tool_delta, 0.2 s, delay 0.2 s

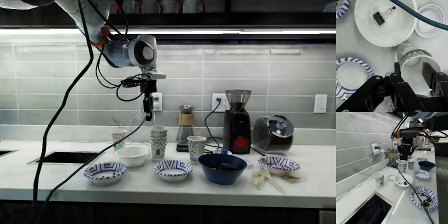R -84 111 820, 2 100 9, 6 -9 99, 38. Camera 319, 0 10 99, 100 -1 0

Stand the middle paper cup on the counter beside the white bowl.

R461471501490501498500
